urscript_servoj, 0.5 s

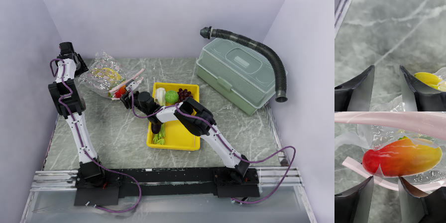R joints 53 144 91 48 3 0, 413 222 60, 64 76 -9, 77 -64 0, 38. L joints 17 143 128 -36 -2 -14, 582 475 54, 58 20 -79, 48 -87 13, 39. Camera -206 22 942, 51 -2 -86, -2 -100 1
servoj([0.9231, 2.5166, 1.5904, 0.8335, 0.0439, -0.0001]) # right
rq_move(144) # right
servoj([0.2940, 2.5044, 2.2261, -0.6350, -0.0286, -0.2521]) # left
rq_move(141) # left

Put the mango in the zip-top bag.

servoj([1.0857, 2.4181, 1.4870, 0.8789, 0.3416, 0.0142]) # right
rq_move(145) # right
servoj([0.2542, 2.5023, 2.2744, -0.8896, -0.0951, -0.3380]) # left
rq_move(139) # left
